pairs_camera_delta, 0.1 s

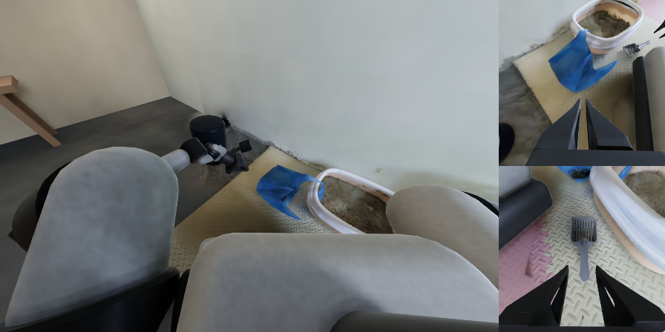R 478 429 509, -42 -2 91, 84 -39 38, 44. L -15 12 613, 68 40 61, 18 71 -68, 9. Base. Camera 753, 1 -69 -72

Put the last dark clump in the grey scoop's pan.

R: position x=+3 y=-20 z=-30 rotation rx=+0.0 ry=+0.0 rz=-0.1 grip=+1 | L: position x=+0 y=+0 z=+0 rotation rx=+0.0 ry=-0.1 rz=+0.0 grip=-1 | base forward=+0 left=+0 turn_left=+0.0
